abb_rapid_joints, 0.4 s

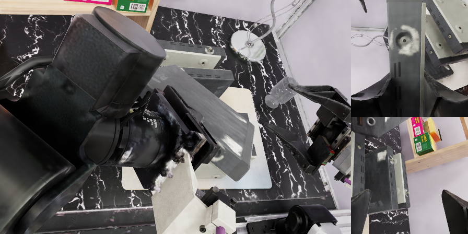R joints -5 35 37 -14 -71 -72, 212 -169 311, 39 92 -7, 46 -13 88, 87. L joints -44 60 85 -61 38 88, 143 63 385, 4 -88 -46, -44 40 -80, 33. Camera 5 202 697, 42 -33 -85, -14 -94 29
T_ROB_R: MoveAbsJ [-4.7,35.0,37.3,-14.5,-70.9,-72.3], vmax, fine, tool0;
T_ROB_R: g_MoveTo 87.0;
T_ROB_L: MoveAbsJ [-44.2,60.2,85.2,-60.6,37.7,87.9], vmax, fine, tool0;
T_ROB_L: g_MoveTo 32.5;

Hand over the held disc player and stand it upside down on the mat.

T_ROB_R: MoveAbsJ [1.0,31.1,32.2,-7.6,-77.9,-83.1], vmax, fine, tool0;
T_ROB_R: g_MoveTo 86.9;
T_ROB_L: MoveAbsJ [-42.6,38.0,54.2,-24.5,65.6,101.1], vmax, fine, tool0;
T_ROB_L: g_MoveTo 0.0;
